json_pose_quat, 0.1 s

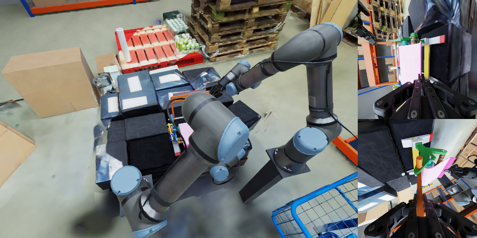R 496 -120 293, -26 76 -59, -92 1 40, 20. L 236 7 179, 83 -1 -56, -56 0 -83, 3. Camera -264 245 1146, 59 -12 -79, -22 -98 -1
{"right": {"position": [0.496, -0.120, 0.293], "rotation": [0.160, -0.564, 0.691, 0.422], "gripper": 0.020}, "left": {"position": [0.236, 0.007, 0.179], "rotation": [0.327, -0.624, 0.627, -0.333], "gripper": 0.003}}

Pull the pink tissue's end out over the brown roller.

{"right": {"rotation": [0.159, -0.564, 0.692, 0.422]}, "left": {"position": [0.234, 0.007, 0.178], "rotation": [0.327, -0.624, 0.627, -0.332], "gripper": 0.000}}
